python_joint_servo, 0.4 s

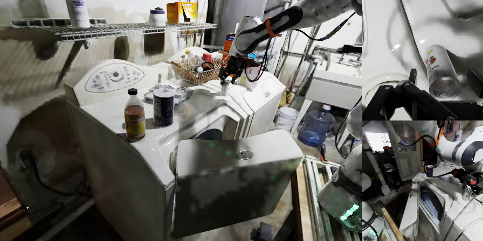R joints -65 21 29 -107 -13 137 9, 533 -414 71, 15 -12 -98, 61 79 -1, 68. Camera 355 615 427, 34 -78 -52, -90 -43 7
arm.servo_j([-1.134, 0.360, 0.511, -1.875, -0.232, 2.389, 0.151])
arm.gripper.move(0.068)

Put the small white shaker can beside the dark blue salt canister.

arm.servo_j([-1.111, 0.384, 0.489, -1.858, -0.232, 2.410, 0.152])
arm.gripper.move(0.025)
